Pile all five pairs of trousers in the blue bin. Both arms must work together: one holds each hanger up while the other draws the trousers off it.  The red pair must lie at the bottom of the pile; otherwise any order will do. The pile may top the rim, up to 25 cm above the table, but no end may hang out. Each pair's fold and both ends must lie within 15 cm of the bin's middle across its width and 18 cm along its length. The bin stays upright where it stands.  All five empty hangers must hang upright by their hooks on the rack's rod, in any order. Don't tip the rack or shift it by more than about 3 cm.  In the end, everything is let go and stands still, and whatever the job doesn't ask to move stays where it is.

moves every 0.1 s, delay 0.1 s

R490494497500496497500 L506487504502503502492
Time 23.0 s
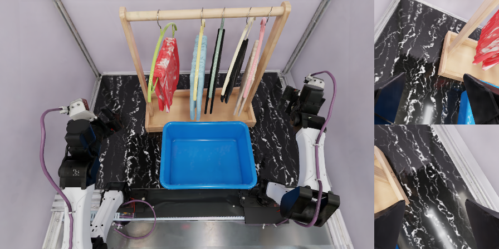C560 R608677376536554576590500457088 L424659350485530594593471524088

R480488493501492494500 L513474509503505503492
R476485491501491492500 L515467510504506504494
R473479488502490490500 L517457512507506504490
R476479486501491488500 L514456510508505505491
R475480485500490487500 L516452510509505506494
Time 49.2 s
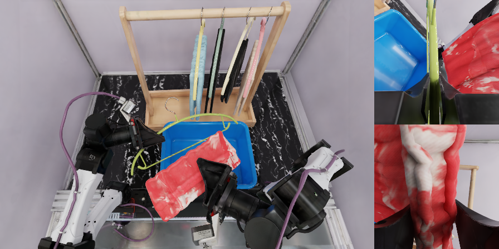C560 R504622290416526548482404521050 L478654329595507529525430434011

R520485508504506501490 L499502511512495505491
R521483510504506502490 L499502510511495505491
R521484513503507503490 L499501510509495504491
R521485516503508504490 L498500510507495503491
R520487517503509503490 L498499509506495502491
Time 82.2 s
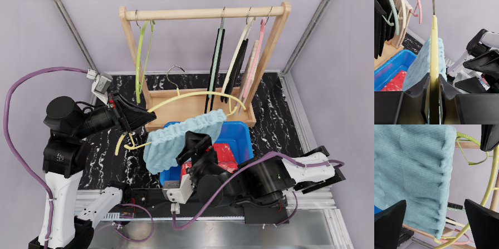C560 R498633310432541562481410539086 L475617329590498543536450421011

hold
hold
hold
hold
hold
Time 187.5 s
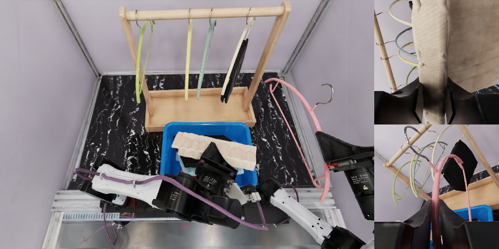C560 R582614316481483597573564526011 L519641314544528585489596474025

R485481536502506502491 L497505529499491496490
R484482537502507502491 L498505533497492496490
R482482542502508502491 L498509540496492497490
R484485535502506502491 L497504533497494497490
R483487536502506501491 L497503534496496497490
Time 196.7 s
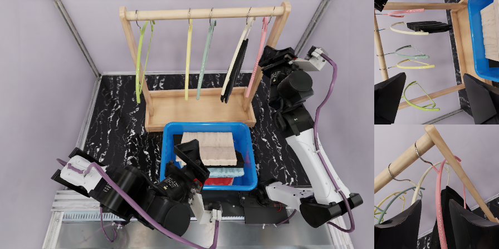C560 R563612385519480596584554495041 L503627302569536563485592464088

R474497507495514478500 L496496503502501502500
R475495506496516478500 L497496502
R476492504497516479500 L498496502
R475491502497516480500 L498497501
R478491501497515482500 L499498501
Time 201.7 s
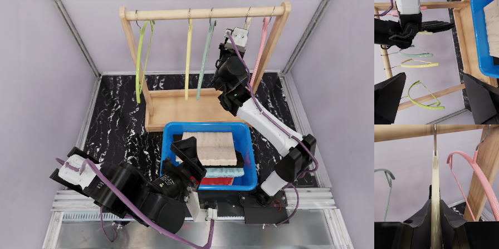C560 R543621404538481590592499461011 L502626303569536563483592466088

R496487491
R498488492
R497489493
R497489493
R497489493
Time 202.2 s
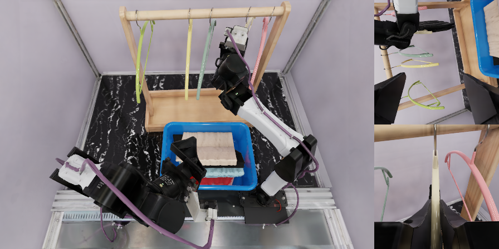C560 R543621403539483591592497460011 L502626303569536563483592466088

R497489493
R497489493
R499489494
R501489495503500501490
R503491497503500502490
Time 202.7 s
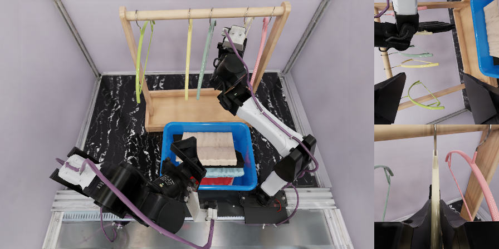C560 R542620402539483591592495460011 L502626303569536563483592466088

R503492497503500502490
R502493498503500502490
R502493498503500502490
R502494498503500502490
R502496498
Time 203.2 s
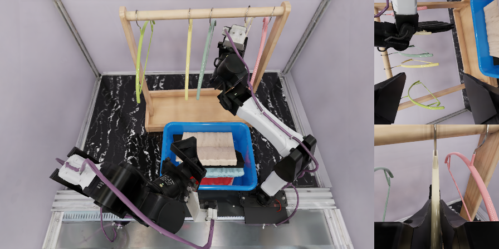C560 R542619402539482590592497460011 L502626303569536563483592466088

R502497498
R501499499
hold
hold
hold
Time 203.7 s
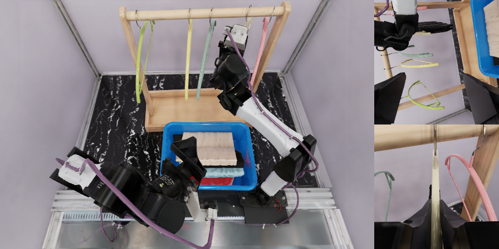C560 R542618402539481590592498460011 L502626303569536563483592466088

hold
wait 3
R498495494 L511507507499498501491
R496489489 L522514515497497502491
R494486485 L529519520496496502483
R493483483 L533523520496497503489
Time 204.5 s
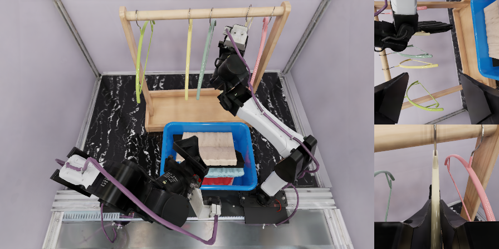C560 R541617400539481590592498460011 L505628307566537565484592463077

R494481480 L525517509497500502493
R495482479 L516510502498502501500
R494488477 L508505498
R493494477 L503504500
R491500472 L502504501
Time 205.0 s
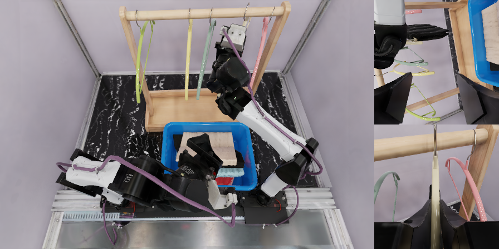C560 R537611392538481590592498461011 L511631309566539564484591461069

R488507467 L501504501
R485508463495500500490 L500503501
R484503461491498500490 L499502502
R486498462489497500490 L498501502
R489496460488494499490 L498499501
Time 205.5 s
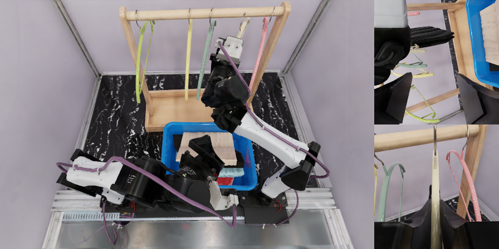C560 R532611377536485592593500464011 L512633309565541564482590461069

R490496459489491499490 L498497501
R489500460489489497490 L498497501
R491503460491484495490 L498497501
R493506461492480493490 L498497500
R493512475494485492490 L498497500
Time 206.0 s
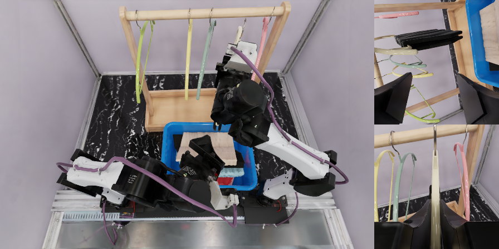C560 R531605359520494598598502480011 L512633309565541564481590461069

R499509478496482492490 L498497501
R501506480497479493490 L498497500
R505506476497473492490 L498497500
R511505473497470493490 L499498500
R518506473497472493490 L499498500
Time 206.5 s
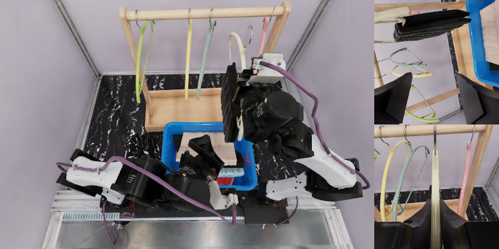C560 R538602349495494600600501506011 L512633309565541564482590461069

R519507474497474493490
R514509477497477492490
R511512478497479492490
R512513478497480492490
R512514478497480492490
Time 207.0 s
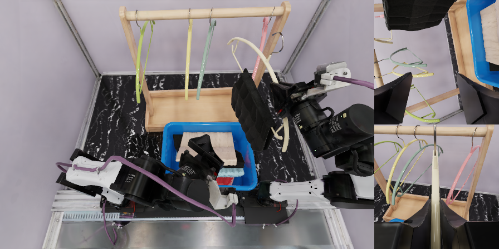C560 R555599338469492595595502532011 L512632309566540564482590461069

R506513483497484493490
R508513482497485494490
R510515481497485494490
R514516478497484494490
R511513482497488495490
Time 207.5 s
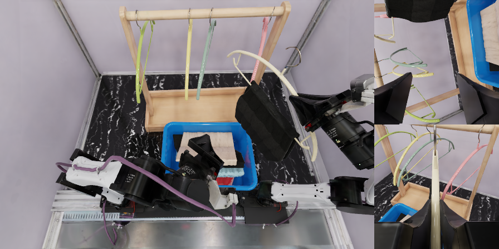C560 R566602330449493586586499551011 L512632309566540564482590461069

R511513478497488496490
R506515474497487495490
R505518468497484494490
R500515474497486495490
R493513469497485496490
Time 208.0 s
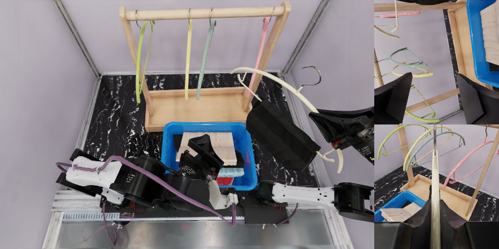C560 R577605319437492577578498563011 L512632309566540564483590461069

R485513465497485496490
R481514459497485496490
R481510468497486498490
R472507470496486500490
R461503473494486502490
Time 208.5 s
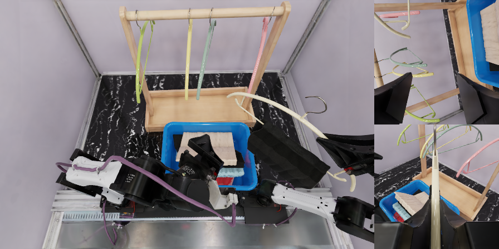C560 R577610305426494568568495573011 L512632309566540564482590461069

R452502473493486503490
R457501482493489503490
R453496497492488504490
R450490510491489506490
R444487521490490507490
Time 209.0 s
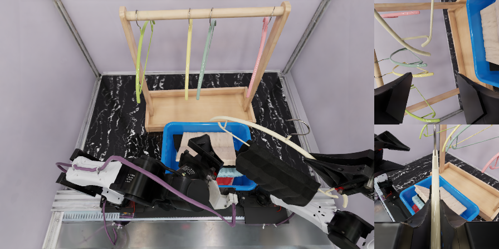C560 R565614295419499558558502581011 L512632309565540564482590461069

R452485523491494506490
R452483532492495505490
R452482539492495504490
R449484547492495504490
R455487544492496503490
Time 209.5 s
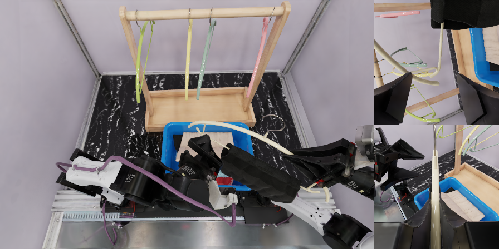C560 R553612300414501552551511585011 L512632309565540564482590461069

R457490546492497503490
R458491547492498504490
R457491549492498505490
R464492543493498504490
R463494545492497506490
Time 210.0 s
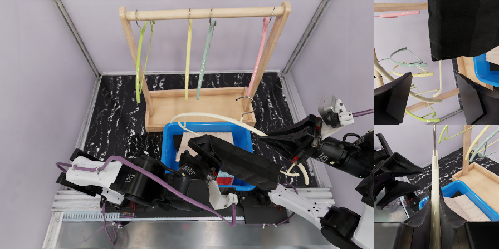C560 R540611312413504549548519585011 L512632309565540564482590461069

R464497544491495507490
R463499542490493508490
R468497538491494507490
R473497537490496509490
R477498534490496510490
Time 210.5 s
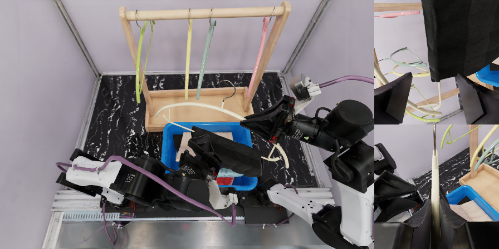C560 R531612322410504543542529586011 L512632309565540564482590461069

R481500530490497510490
R484498527491497509490
R485498525492498508490
R487500525492498507490
R488503525492499506490
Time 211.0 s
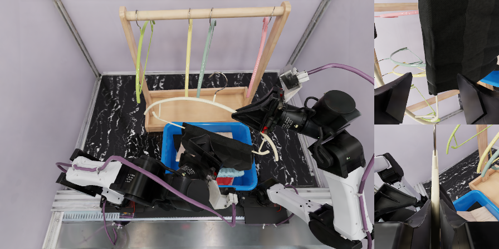C560 R527612326408499538535539585011 L512632309565540564482590461069

R490505526491499505490
R490505526491500505490
R491505526491500504490
R492505523492501503490
R493504521494501502490
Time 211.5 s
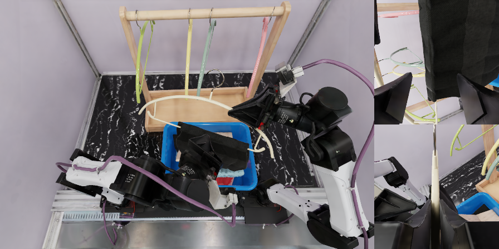C560 R525612329407497536531544584011 L512632309565540564482590461069

R494505519494502502490
R495505519495502501490
R495506519494502501490
R495506519494502501490
R496506517495502501490
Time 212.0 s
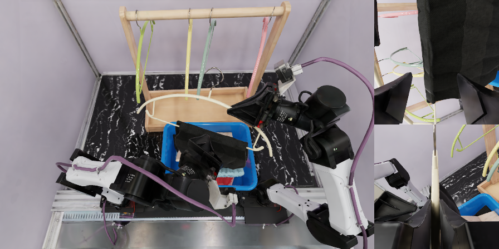C560 R525612330407496536530546584011 L512632309565540564482590461069

R497505513496502500490
R499502506
R501498501
R502496497
R502496496
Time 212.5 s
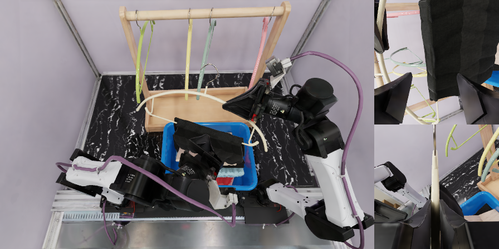C560 R523615335407499537532550581011 L512632309565540564482590461069

R502496496
R501497498
hold
hold
hold
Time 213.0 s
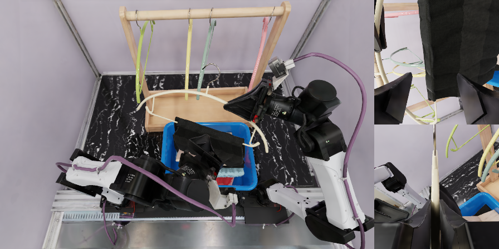C560 R524614334407498538532549581011 L512632309565540564482590461069

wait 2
L503503512495500501500
L506506524491499502500
L510511535488500503500
L515518538488502505500
L518521520491505506500
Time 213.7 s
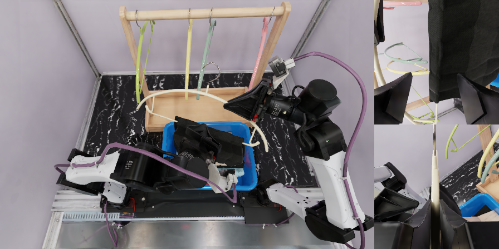C560 R523614335407498538532549581011 L510632321561545565486587453069

L523525515492507505500
L527526514492508503500
L527527517493507503500
L525527519495505502500
L522521509497505501500
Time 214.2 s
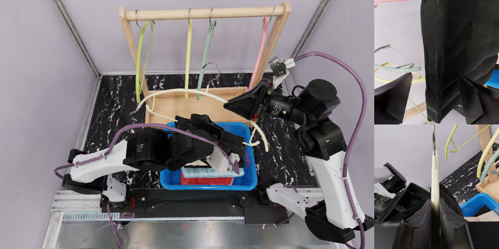C560 R524614335408498538533549581011 L513638330560553560482582446069

L520516502498506501500
L516509499498505499460
L514506499498504499460
L513506500499503499460
L511506501499502499469
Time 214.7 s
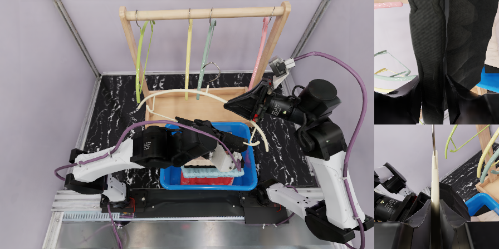C560 R524614335408498539533549581011 L515641330561554558480582446030

L510506500499502500471
L509506499499502500472
L508505498500503501472
R502505500492499503490 L506504494503502499490
R504509501485499506490 L504503490506502498490
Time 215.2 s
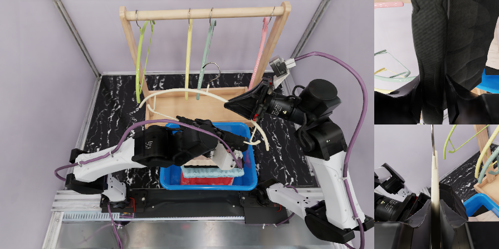C560 R524614335408499540534548581012 L517641331562553558482582446030

R506513500479499509490 L500501487509502498490
R505515499475498511490 L494498484512502498490
R505515497475498512490 L490494483513501498490
R505515496474498513490 L487492482514501498490
R504513494477498512490 L486491483513500499490
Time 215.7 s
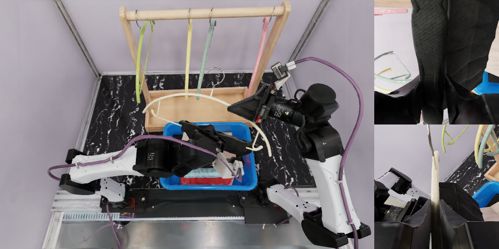C560 R527620335409501542530571564012 L518643327565543563486588455030

R503512493480497510490 L485490485512500499490
R503510493482497509490 L484490487511500499490
R503512494483498509490 L483491488510500499490
R504513493483498509490 L482491486510500499490
R505514493483499508490 L480490484510499499490
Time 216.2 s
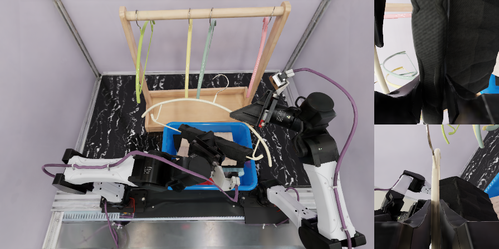C560 R529625332409501541521586546012 L518643321568533565488593466030

R506510495487499506490 L477488479508499499490
R505506499492499504490 L473486476505498500490
R504504503495500503490 L468486470503498501490
R504506509497503501490 L463487466502497502490
R505507515498506501490 L461488467502497503490
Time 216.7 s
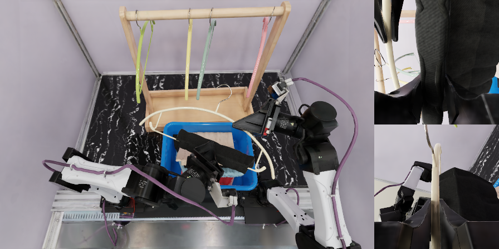C560 R531626325406500534513591539012 L516639309571526565491596472029

R506509517499507500490 L462489466501497504490
R505510515498506500490 L464490470502496504490
R505510515499506500490 L469493477502495504490
R507515522502509498490 L471494484502498504490
R508520526504510497490 L474495492502499504490
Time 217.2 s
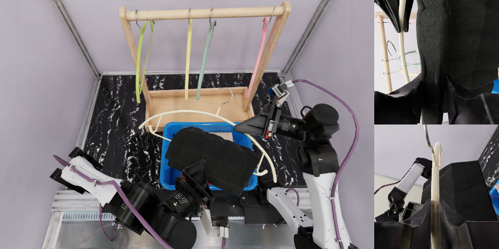C560 R531626325406499533512591539012 L509635294572527564489595472029

R507523522508508496490 L480494503503499503490
R506524518511506495490 L485493507503499502490
R505523516513505494490 L488492510
R505522515515504493490 L489491512502499500490
R505525514519504491490 L490486515503501499490
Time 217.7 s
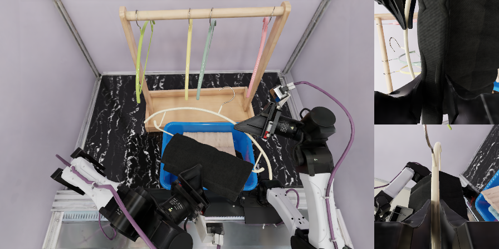C560 R533631327407498536516586548012 L508636293572529563485595473029

R506529514522504490490 L491480518503502498490
R505529513524504489490 L491470519502503495490
R505526511525503489490 L491463519502503493490
R503520508523502490490 L491464518503503494490
R503515507521502491490 L490467517504502494490
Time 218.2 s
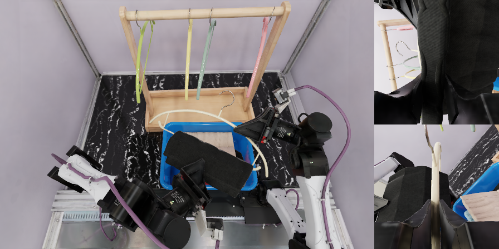C560 R534637328407497537524569568012 L510632297575528559482596477029

R502513507518502491490 L490469516503501495490
R501512507517502491490 L489470516503501494490
R501512507512502493490 L485472510502500495490
R501511507508502495490 L482473505501500494490
R501511506504502496490 L479474502500500494490
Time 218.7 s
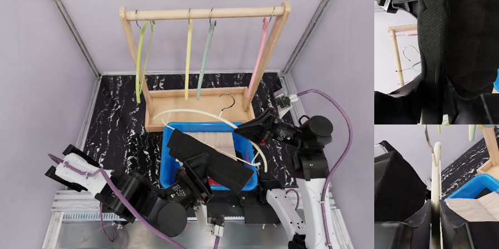C560 R534638328407496536529552580012 L511628299578526557481596482029

R501511507502502497490 L478474502499499494490
R500511507501502497490 L477474501499499494490
R500510506 L477475502500498495490
R500510506500502498490 L477479503500497496490
R501510506 L478482505501496497490
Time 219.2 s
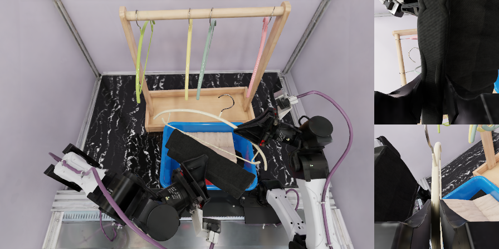C560 R534638329407496536530547583012 L510624295581525553483597482029

R501508505 L480484508501495497490
R501505503 L482486509501494497490
L483488510500494497490
L483487510500494497490
L483487510500494496490
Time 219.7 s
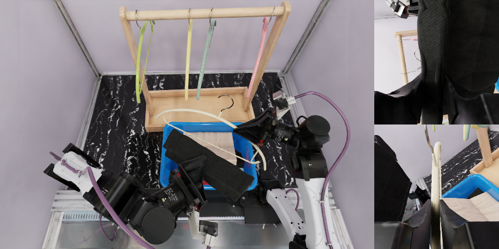C560 R534640330408497538532548581012 L509623295582525552482597483029

L483487510500494496490
L485489509500495496490
L488492508500496497490
L491494507500497498490
L493495505
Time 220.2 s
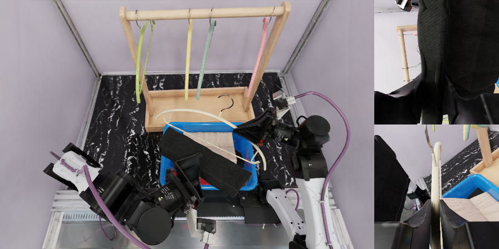C560 R534640330408497538532548581012 L507621296580522556485597483029

L495496503
L497498501
hold
L502501498
L503502498
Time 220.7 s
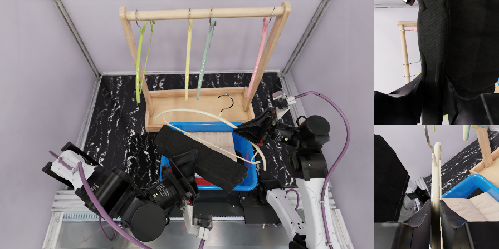C560 R534640330408497538532548581012 L504620297579521557487597482029

L503502498
L503502498
L503502498
L503502498
L503502498
L502502498
R497496505502502495490 L502502498
R495492511504504490490 L502502498
R499487506507508484490 L502502498
R506485499510512480490 L502502499
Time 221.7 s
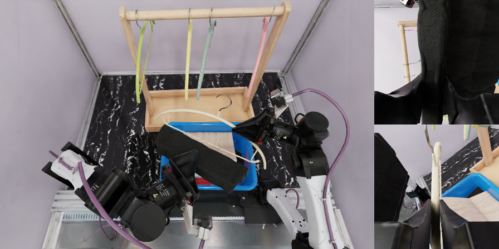C560 R532638331407502537534546582012 L505620297579521557487597482029

R517491482511515481490 L502502499
R524497469510515484490 L501501499
R527502463508515486490
R528503459506513490490
R527501459506511492490
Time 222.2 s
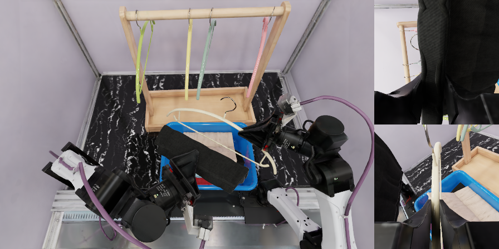C560 R538634321414510550550530581012 L505620297580522557487597482029

R529502460506511494490
R522502471504508495490
R523502470505508496490
R525503470505509497490
R529502464507510498490
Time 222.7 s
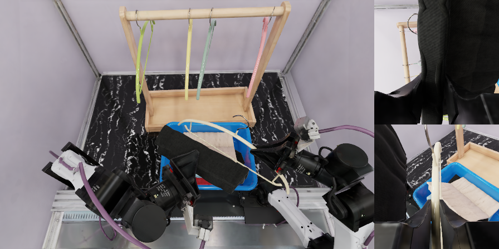C560 R545636309419512557558525577012 L505620297580522556487597482029

R524499469507507498490
R525499468507507498490
R527502469506508498490
R531504464507509498490
R526502470507507498490
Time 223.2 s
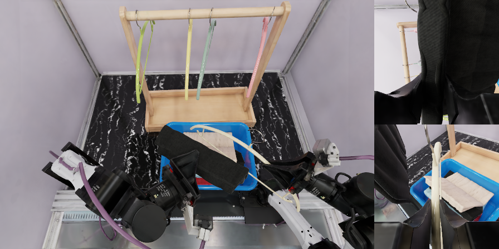C560 R554636297424508565565520573012 L505620297580522556487597482029

R530498472508507498490 L503505503500497500490
R535497476507508498490 L506510506500494500490
R542496474507510498490 L509514508500492500490
R546488484508513499490 L511518510499489499490
R548483497508515499490 L511517514499487498490
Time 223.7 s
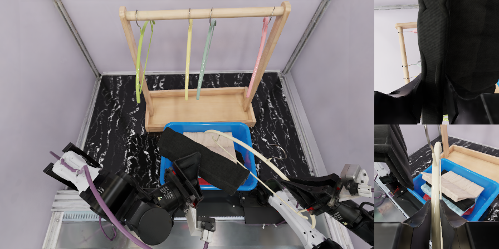C560 R564634287429502570569515570012 L507624297578524558484597483029

R544481509506515499490 L508514516498486496490
R532479525502514498490 L509516520498484495490
R519476540499514497490 L510519524498481495490
R509474550498514496490 L512524528499479495490
R501474553498513496490 L512525529499480496490
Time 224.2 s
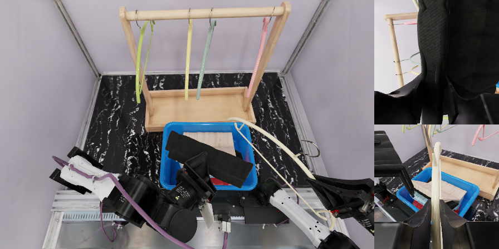C560 R574627292437501578577514562012 L513632302568525569486597479029

R498470550501512498490 L510525530499481496490
R497466547504511500490 L508522530498482495490
R500470532506508502490 L503513524499486494490
R497470531506507502490 L501513524499487494490
R493470533506507502490 L500514526500489495490
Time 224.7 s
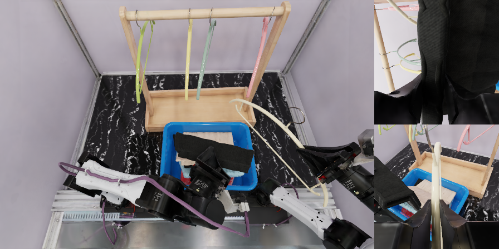C560 R571623308445509583583513554012 L517642310557527578488596475029

R489469539505508502490 L500517532499488495490
R490472532505506502490 L499513526500490496490
R488474534504506502490 L499510529499492496490
R487474533505506502490 L501510531498494495490
R486472536505507503490 L501515540497494496490
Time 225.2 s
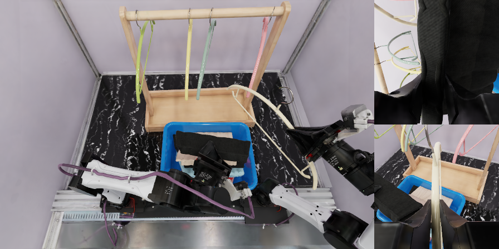C560 R565619320449512585586511550012 L518649319549527583492596473029

R490475529505506503490 L499509532497495497490
R488476530505506503490 L499504532496497496490
R489476531505507504490 L500502534496497494490
R489474535506509505490 L501507543495497495490
R492476528505507505490 L498505537496497496490
